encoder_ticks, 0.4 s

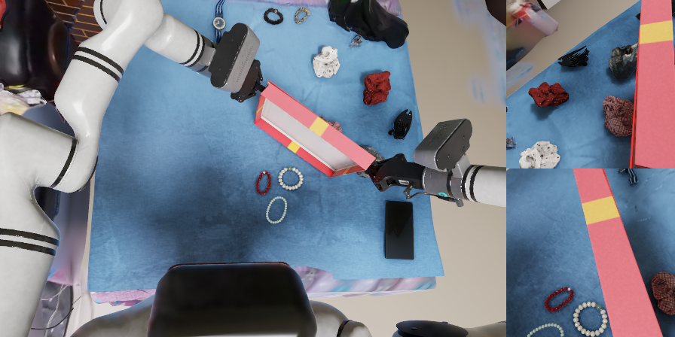R joints 0 63 -70 -105 -83 -92 152, 281 -320 232, 29 38 -88, 68 -73 -10, 0. L joints -86 -104 86 23 103 77 -76, 456 -95 234, 5 -67 -74, -82 40 -41, 0. Camera 149 5 861, 21 -12 -97, -2 -99 12
2053,2761,1254,850,1099,999,3772,0,1065,867,3022,2305,3224,2928,1178,0

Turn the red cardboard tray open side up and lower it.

2092,2716,1293,878,1131,982,3775,0,1040,889,3003,2310,3206,2936,1173,0
